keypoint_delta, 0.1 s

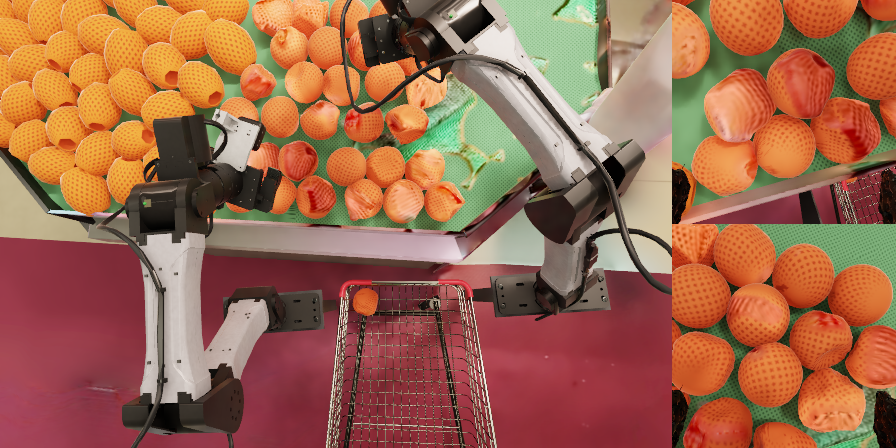R 22 654 421, -17 83 53, 97 5 23, 93. L -227 686 209, 16 89 42, 93 0 -36, 93. Camera 896, -12 98 17, 99 12 0

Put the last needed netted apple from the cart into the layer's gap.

R499502497495502495503501500 L500500500504500498496500502
